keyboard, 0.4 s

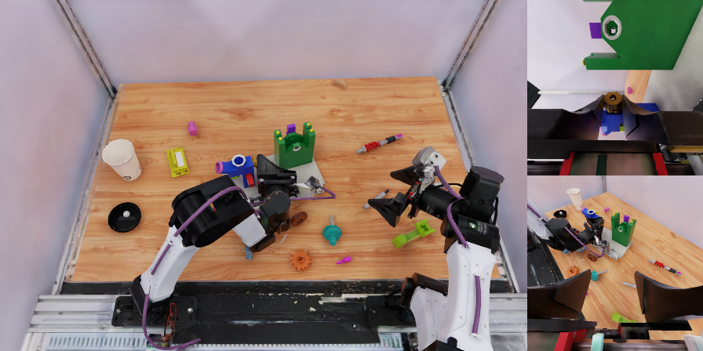R 242 739 404, -75 21 63, 64 -1 76, 86. L -35 851 551, -2 0 100, 0 100 0, 34. Camera 955, -3 86 51, 100 4 0

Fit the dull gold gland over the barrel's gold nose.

L> a8 s2 q1 x34
